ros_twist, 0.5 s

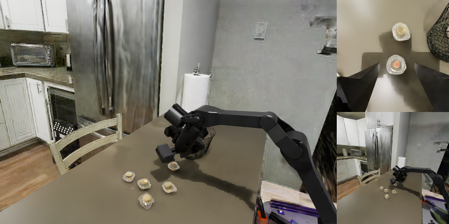R 526 -74 56, 41 -23 -88, -47 -88 1, 63. Camera 249 542 496, 43 -83 -35, -88 -48 6

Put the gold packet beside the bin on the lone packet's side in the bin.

twist: {linear: {x: 0.010, y: -0.006, z: -0.068}, angular: {x: 0.01, y: 0.03, z: 0.00}}
gripper: {position: 0.064}
